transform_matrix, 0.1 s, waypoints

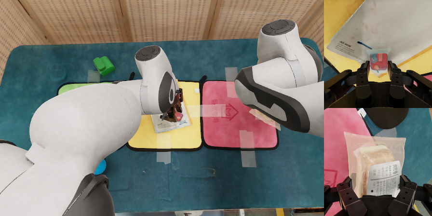R 528 -379 128, -20 -32 -93, -49 -79 38, 72. L 526 -61 43, -16 -27 -95, 90 -44 -2, 35. Camera 221 -15 841, 38 1 -92, 1 -100 -1
right matrix: 0.852 -0.486 -0.196 0.528 -0.524 -0.789 -0.322 -0.379 0.002 0.377 -0.926 0.128; gripper: 0.072
left matrix: 0.408 0.900 -0.155 0.526 0.857 -0.436 -0.274 -0.061 -0.314 -0.021 -0.949 0.043; gripper: 0.035

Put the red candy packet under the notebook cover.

right matrix: 0.848 -0.489 -0.202 0.528 -0.530 -0.787 -0.317 -0.379 -0.004 0.376 -0.927 0.128; gripper: 0.073
left matrix: 0.409 0.902 -0.136 0.537 0.858 -0.431 -0.279 -0.068 -0.310 -0.002 -0.951 0.035; gripper: 0.000
